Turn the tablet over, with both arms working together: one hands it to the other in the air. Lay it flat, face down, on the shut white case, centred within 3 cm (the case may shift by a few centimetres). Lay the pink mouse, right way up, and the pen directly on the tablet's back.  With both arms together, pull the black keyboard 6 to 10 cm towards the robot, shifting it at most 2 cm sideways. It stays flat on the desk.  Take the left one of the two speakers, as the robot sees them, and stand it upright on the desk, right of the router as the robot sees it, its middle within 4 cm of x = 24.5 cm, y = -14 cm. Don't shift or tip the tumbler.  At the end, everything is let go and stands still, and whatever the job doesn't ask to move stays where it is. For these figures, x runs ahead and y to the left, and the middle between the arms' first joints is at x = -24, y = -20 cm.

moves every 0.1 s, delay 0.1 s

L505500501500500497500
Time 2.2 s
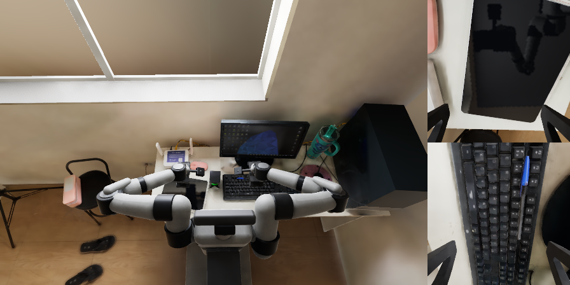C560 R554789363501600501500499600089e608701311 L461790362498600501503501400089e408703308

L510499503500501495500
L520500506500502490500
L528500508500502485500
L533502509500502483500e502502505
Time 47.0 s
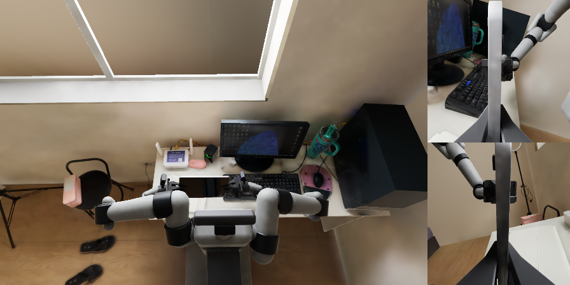C560 R509784349402484494489529595007e605733312 L467776347599492514511473404007e405708298

R500500499500500500493
L500501500500500500540
L499501500500500500540
L497502499499500500540
R500497503 L496503497499500500534
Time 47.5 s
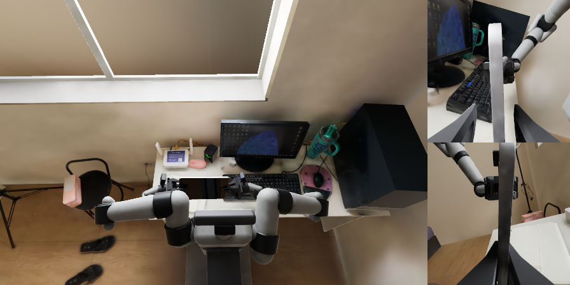C560 R509785348401485493489531595007e605733311 L467775347599491514511474404042e405708298

R499497503 L486504496499500500521
R499497502 L476505495499500500509
R498497502504500500493 L465508495498500502500
R497498502506500500493 L462508495498500503500
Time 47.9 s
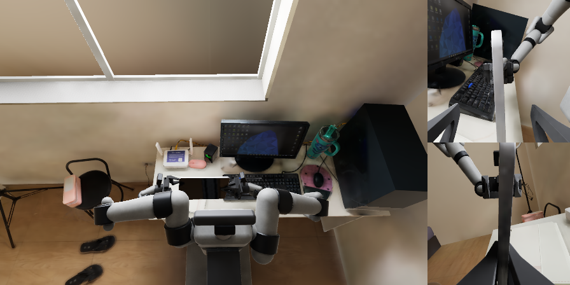C560 R509785348401485493489530595007e605733312 L461774347599490513510475404069e405708298

R497499502504500500493 L472507497499500503500
R494500503509501498493 L479505503499501506506
R491501501515501497493 L479502510500502509506
R488500501518500497493 L480498519502502514506
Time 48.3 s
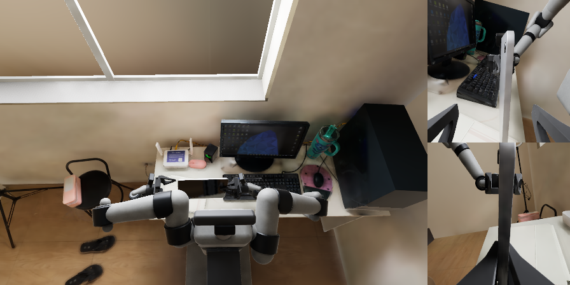C560 R507785348401488492490520597007e605733312 L451775348599496513511476404072e404706297

R487500503519501496493 L483495523503503516500
R488500504520501496493 L484495525503502516505
R488499503520501497493 L484495526503501516500
R487499503520501497493 L490498525502501515500
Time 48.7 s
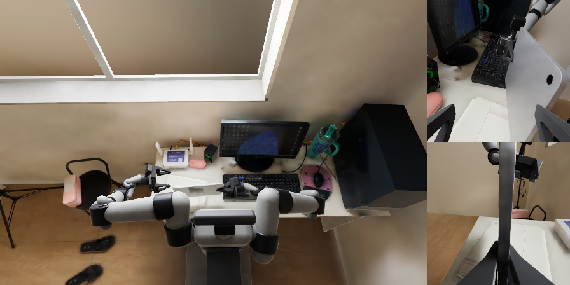C560 R503787347401497490490493599007e603735314 L445773357598516508511484402078e405701297

R487499503520501497493 L495500526502502515500
R486498503520501497493 L503504525503502515500
R486498504519502497493 L508506525503502516500
R487499504519502497493 L512508524502502516500
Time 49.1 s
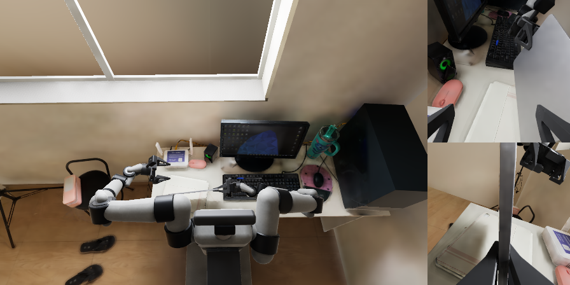C560 R498788347401506490489466593007e602736316 L444773367593537506510491401079e406697299

R487499503519502497493 L514507525503502515500
R487501504519502497493 L516507525504503514500e501501509
R487502503519501497493e499509497 L516508525503503515500e502502510
R488502504519502497493e499510496 L515511522502502515500
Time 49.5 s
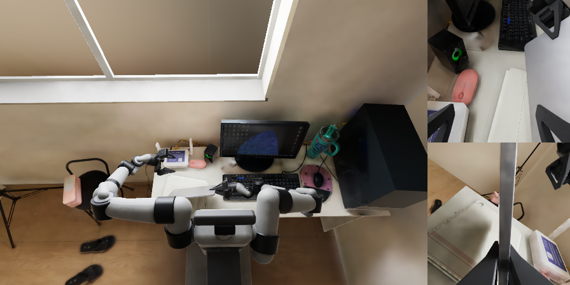C560 R494790347401515493485441580007e602737316 L450774379582556506507499400079e408696303

R488502503519503498493 L515515518501502515500
R489505501518502498493 L516516517503502515500
R489504503519502497493 L517517515503502515500
R487501504519502498493 L517523510502502515500
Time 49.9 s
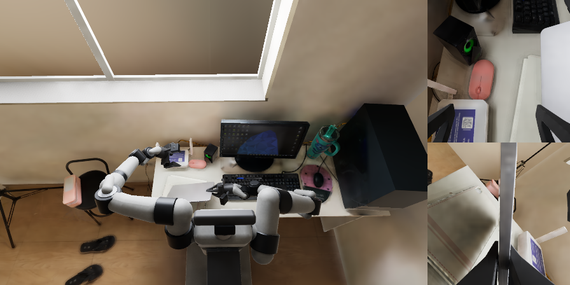C560 R490793347402522498482423561007e601740315 L456778387568573506504505400079e410696308

R487501504519502498493 L517526508502503515500
R487503502519502498493 L517526507503503515500
R487502500519502498493 L516526507503502515500
R486501498518501499493e497515492 L516526507503502515500
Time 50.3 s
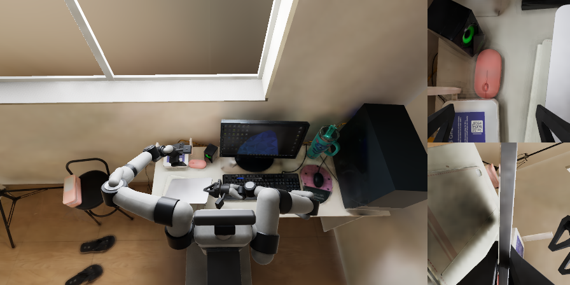C560 R486796349404528507476410536007e600743315 L462787392552585508498510401079e413697315

R486501499518501499493e496517491 L517526508503503515500
R488502501518502499493 L517526508502503515500
R489503502517502498493 L516526507502502514500
R492498502510502500493 L508517504502501509500
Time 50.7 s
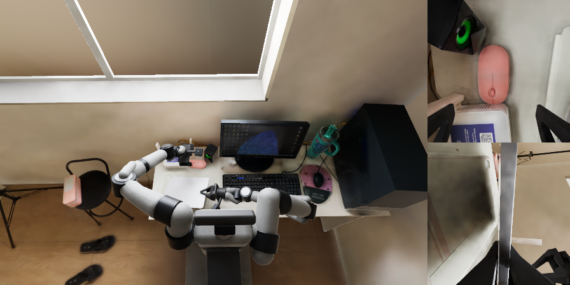C560 R482800347406530514471405512007e599748312 L470796395534594510491514401079e419700324

R492499499505501502493 L503517503501500507500
R494502500505501502493 L500518504501499507500
R495504501505501502493e496512493 L504519502500500506500
R496504500503501502493e496512492 L503518500499500503500
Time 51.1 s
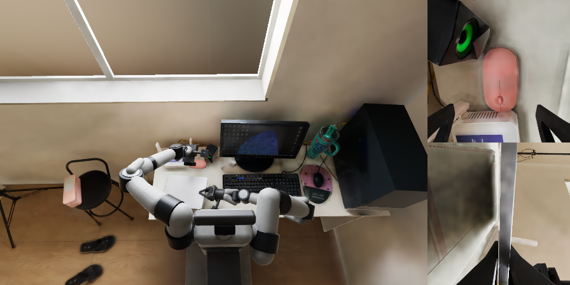C560 R480802347406530517470405503007e597750311 L474800398525596512488516402079e423703329

R497503502 L498518499
R497502500 L497516498
R499502503 L497513499
R500502503 L497512500
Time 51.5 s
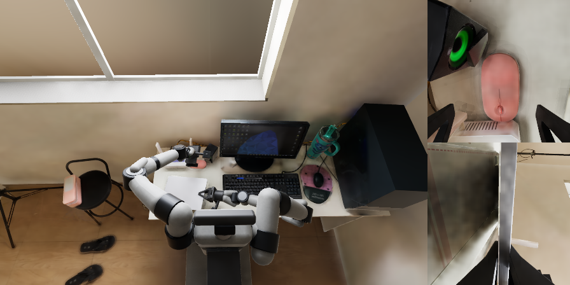C560 R479804347406529517471404503007e596753309 L476805398525596512487515402079e424705331

R500502503 L495511500
R500502503e498508493 L496510499
R500503504e498509492 L497510499
R500504503 L497511499
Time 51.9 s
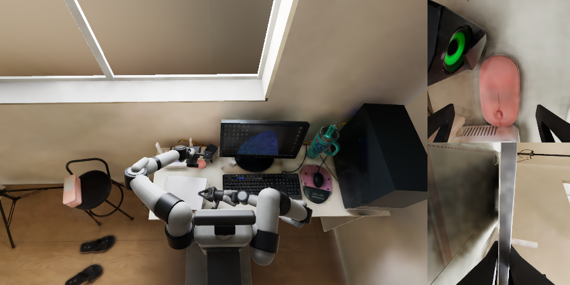C560 R479804347406528517472404502007e596754309 L476807398525596512487515402079e425707332

R500504500 L495510499
R501504501 L494508499
R501504501 L494506499
R501503502 L494506499
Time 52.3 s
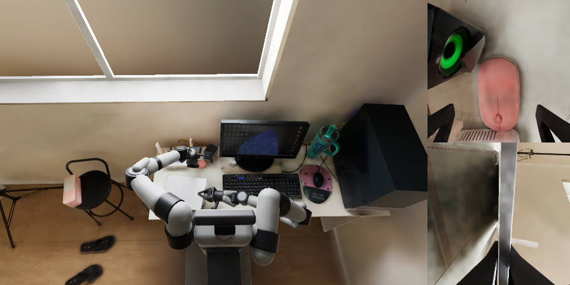C560 R479805347406528517472404502007e595756308 L477808398525596511487515402079e425708332

R501502502 L494506499
R502502502 L496505499
R502502502 L498503500
R501501502
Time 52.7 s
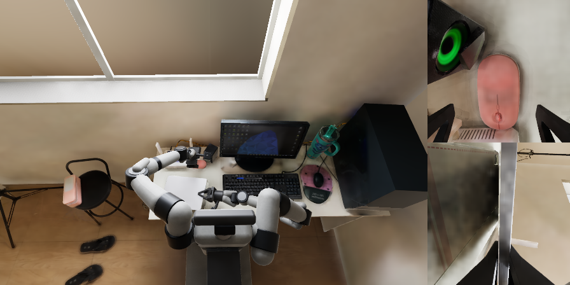C560 R479805347406528517472404502007e595756308 L476809398524596512488515402079e425708332

R501501502
R501501501
R501501501
R501501502
R501501502
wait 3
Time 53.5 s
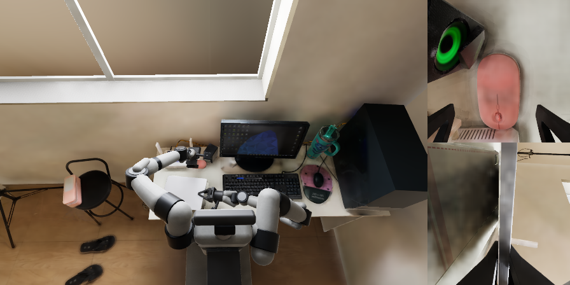C560 R479805347405527517472404502007e595756307 L476809398523597512488515402079e426709332

R500502500499500498519 L500503500500500501500
R500503500499500495519 L500507501
R498503500498500491538 L500514501500499500500
R496500498497500488525 L500520502
R494500495495500486531 L500523501
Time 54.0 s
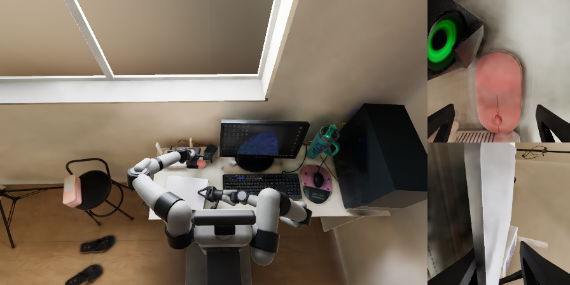C560 R480808349410538519461408503041e596755308 L474813399522597512489514402079e427711333

R494501493494499485521 L503520502500500499500
R495502494495499484513 L505514502
R494500495495499485500 L505510501
R495500493495499487500 L504505501
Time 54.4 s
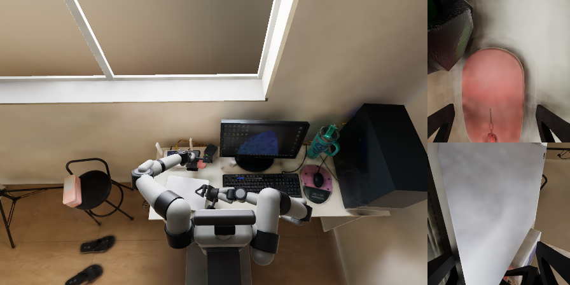C560 R480811349423561518440421508068e596753311 L474822399521597511490514401079e428716335

R498501492496499488500 L503501502
R500503491496499489500 L503499502501500499460
R500502491496499490500 L503499502501500499460
R499501492496499491500 L503499501501500499460
